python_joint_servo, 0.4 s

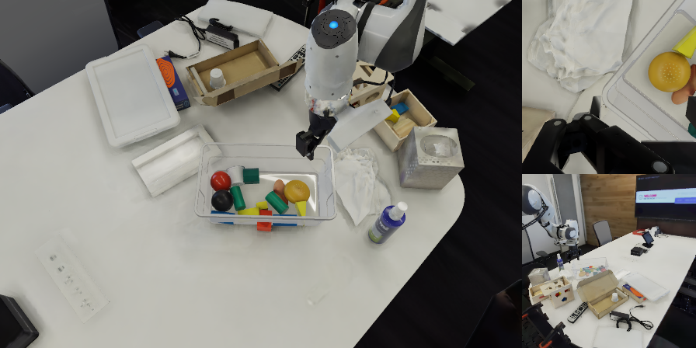R joints 29 55 -3 -80 10 134 114, 638 345 174, -5 11 -99, 99 -10 -7, 81. Camera 1058 588 941, -31 -34 -89, -74 67 0
arm.servo_j([0.499, 0.957, -0.045, -1.397, 0.178, 2.333, 1.993])
arm.gripper.move(0.081)

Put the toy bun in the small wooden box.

arm.servo_j([0.473, 1.297, -0.066, -0.931, 0.141, 2.215, 1.986])
